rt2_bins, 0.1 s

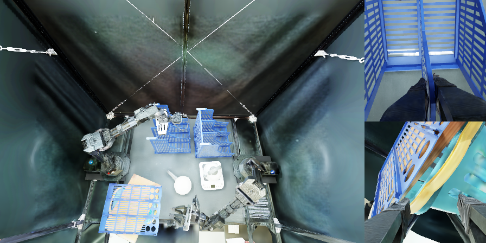R -262 52 148, 26 96 -2, 54 -16 -82, 35. L 188 110 272, -1 -16 -99, -100 -6 2, 4. Camera -185 17 1139, 44 -1 -90, 2 -100 2

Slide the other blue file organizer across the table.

0 128 128 128 128 128 128 131 128 128 128 128 128 128 255
